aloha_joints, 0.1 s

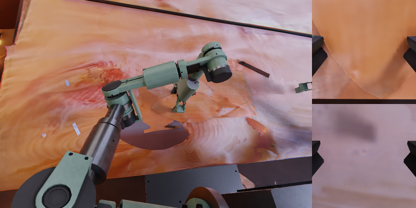R joints 116 -71 -65 -117 26 135 6, 400 -464 34, 24 -1 -97, -2 -100 1, 75. L joints 26 96 -31 -81 -55 115 9, 409 127 -2, 1 19 -98, -100 7 0, 75. Camera 38 296 755, 43 -11 -89, -11 -99 6
[0.455, 1.667, -0.550, -1.419, -0.957, 2.014, 0.160, 1.00, 2.023, -1.237, -1.128, -2.046, 0.452, 2.356, 0.112, 1.00]

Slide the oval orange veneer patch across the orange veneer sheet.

[0.456, 1.668, -0.549, -1.423, -0.960, 2.014, 0.165, 1.00, 2.023, -1.237, -1.128, -2.046, 0.452, 2.356, 0.112, 1.00]
